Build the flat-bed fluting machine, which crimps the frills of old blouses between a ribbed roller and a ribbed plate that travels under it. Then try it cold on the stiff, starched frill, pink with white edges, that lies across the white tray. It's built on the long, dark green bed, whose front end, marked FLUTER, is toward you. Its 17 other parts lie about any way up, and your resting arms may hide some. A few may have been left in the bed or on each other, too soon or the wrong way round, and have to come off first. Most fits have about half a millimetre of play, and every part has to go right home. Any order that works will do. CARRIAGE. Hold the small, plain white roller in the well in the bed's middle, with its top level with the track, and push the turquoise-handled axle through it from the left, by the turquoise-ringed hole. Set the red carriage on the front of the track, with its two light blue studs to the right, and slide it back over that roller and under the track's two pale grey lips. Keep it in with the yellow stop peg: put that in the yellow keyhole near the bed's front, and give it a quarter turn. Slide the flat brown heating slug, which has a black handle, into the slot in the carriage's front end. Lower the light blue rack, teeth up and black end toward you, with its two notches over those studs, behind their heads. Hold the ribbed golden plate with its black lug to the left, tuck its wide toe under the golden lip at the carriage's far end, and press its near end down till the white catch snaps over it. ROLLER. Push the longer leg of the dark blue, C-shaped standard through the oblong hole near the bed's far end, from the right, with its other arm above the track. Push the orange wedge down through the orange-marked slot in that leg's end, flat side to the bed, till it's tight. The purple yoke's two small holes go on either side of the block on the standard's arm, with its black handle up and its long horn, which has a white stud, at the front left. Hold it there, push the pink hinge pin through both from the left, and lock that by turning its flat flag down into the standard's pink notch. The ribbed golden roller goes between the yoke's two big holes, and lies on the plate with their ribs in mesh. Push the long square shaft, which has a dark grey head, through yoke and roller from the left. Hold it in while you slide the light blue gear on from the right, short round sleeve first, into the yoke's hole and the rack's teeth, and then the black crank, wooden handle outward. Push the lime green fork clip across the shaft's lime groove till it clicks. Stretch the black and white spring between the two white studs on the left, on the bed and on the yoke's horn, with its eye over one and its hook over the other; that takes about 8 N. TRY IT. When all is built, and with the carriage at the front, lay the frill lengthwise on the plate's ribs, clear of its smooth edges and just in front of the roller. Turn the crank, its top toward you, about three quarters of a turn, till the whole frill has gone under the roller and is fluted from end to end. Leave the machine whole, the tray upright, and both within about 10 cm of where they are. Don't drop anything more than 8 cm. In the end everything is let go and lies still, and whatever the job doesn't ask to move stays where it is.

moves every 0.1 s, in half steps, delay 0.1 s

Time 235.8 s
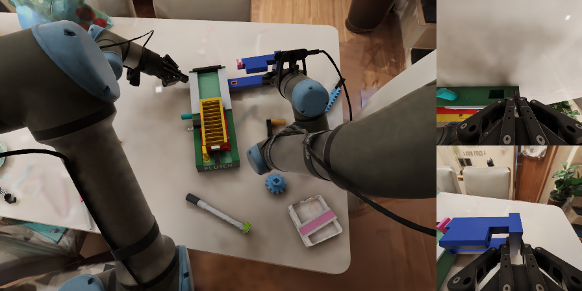C562 R534672408493557582600500509023 L457682416570571506491499600006

R494500500 L504502500
R496502498 L504500500
R496500500 L504500498
R494500500
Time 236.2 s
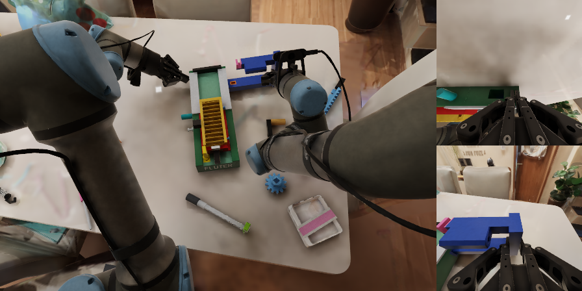C562 R533672408493557582600500509023 L458682416570571506492500600006

R494500500 L504500500
R494502498
R494502498 L504498502
R494502500
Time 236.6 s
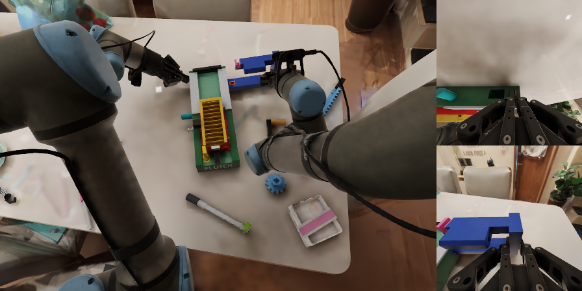C562 R532672408493557582600500509023 L459683415570571506492500600006

hold
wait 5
R494500498
R488500497
R482500497
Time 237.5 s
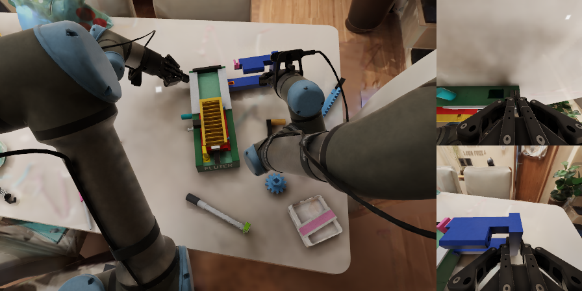C562 R532672408493557582600500509023 L459682416570571506492500600006

R482500499
R480498499
R480498499
R482498499
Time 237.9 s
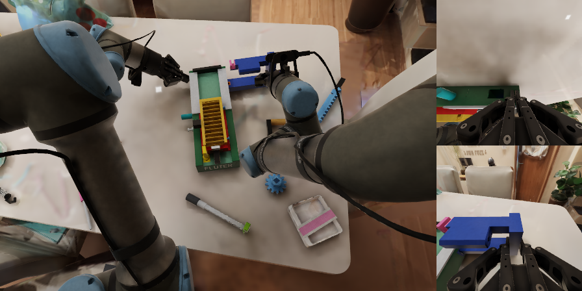C562 R528673408493557582600500509023 L459682416570571506492500600006

R484498499
R488498499500502500514
R490498500500502500505
R490496500500500500505
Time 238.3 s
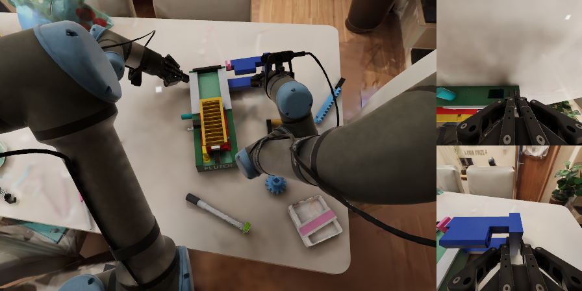C562 R525673407493557582600499509027 L459682416570571506492500600006

R488494499
R484494497
R478492497
R478492497
